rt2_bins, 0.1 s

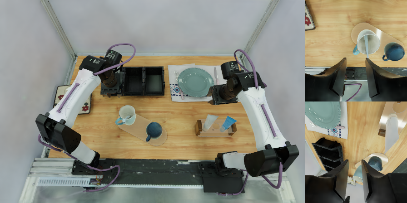R 261 -237 241, 33 -2 -94, -94 -9 -33, 25. L 281 197 237, 34 0 -94, 1 -100 0, 40. Camera -172 10 947, 51 2 -86, 2 -100 -1

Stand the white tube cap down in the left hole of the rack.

0 128 128 128 128 128 128 179 128 128 128 128 128 128 134
